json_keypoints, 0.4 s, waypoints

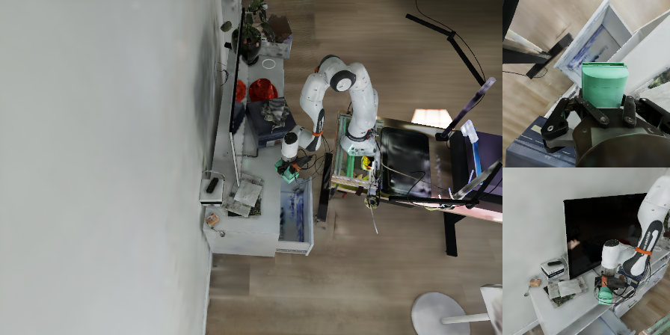R 344 262 609, -3 0 -100, 59 81 -2, 74. Camera 308 1256 2320, 13 -49 -87, -97 -25 0
{"arm": {"points": [348.0, 262.3, 728.5, 316.2, 224.0, 609.5, 372.1, 300.1, 607.6]}}

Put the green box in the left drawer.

{"arm": {"points": [272.6, 285.7, 738.1, 257.4, 263.1, 618.2, 287.4, 308.5, 618.1]}}
